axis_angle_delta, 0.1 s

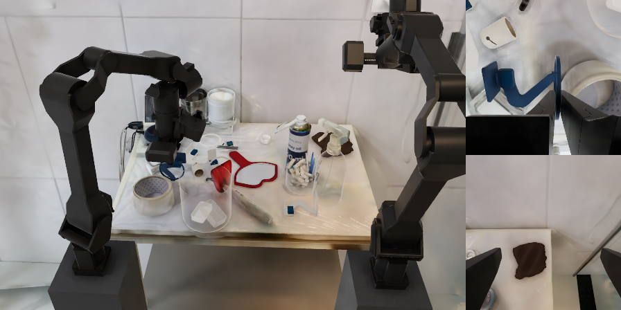R 359 -299 292, 77 1 -63, 1 -100 0, 86. L 250 174 88, -1 1 -100, -100 6 1, 3. Camera -610 -26 741, 80 5 -59, 6 -100 0

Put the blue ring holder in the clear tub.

right rotation: -0.36 -0.76 -0.54 0.1
left position: 0.0 0.0 1.4; rotation: -0.97 -0.09 -0.22 0.4; gripper: 0.1
